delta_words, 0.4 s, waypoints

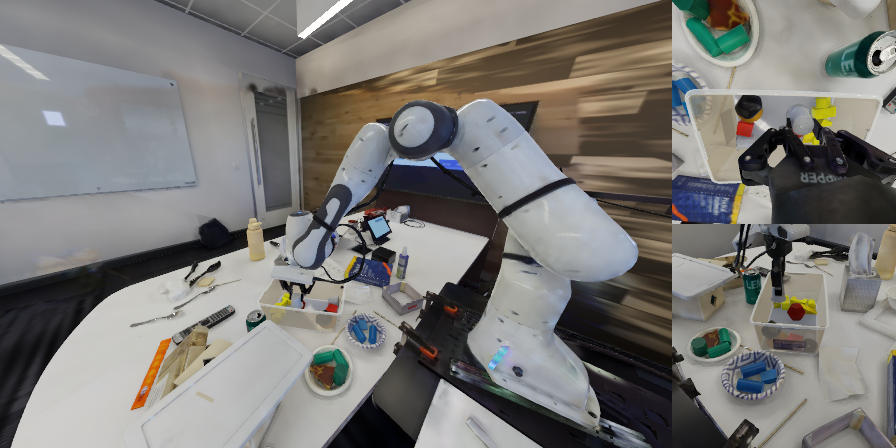R -135 530 611, -6 100 1, -99 -7 13, 41. Camera 649, 1 34 94, 100 -3 0

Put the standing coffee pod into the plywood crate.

R right 132 up 53 away 41 tipaway 1 ccw 9 tipright 1 close 40
